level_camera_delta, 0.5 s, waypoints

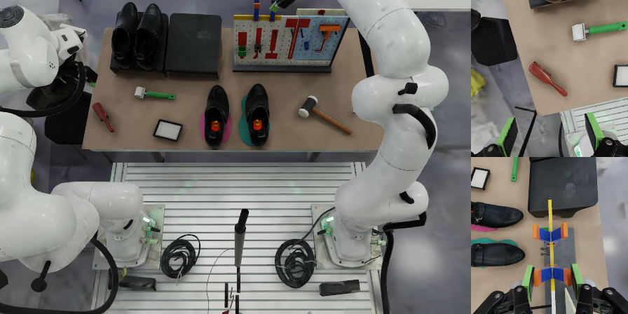R 128 836 907, -50 87 0, 1 0 100, 45. L -495 914 643, 3 98 17, 99 0 -17, 81. Camera 1175, 0 92 39, 100 0 0

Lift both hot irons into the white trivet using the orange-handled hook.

R531461496500500500517 L500500500500500500500
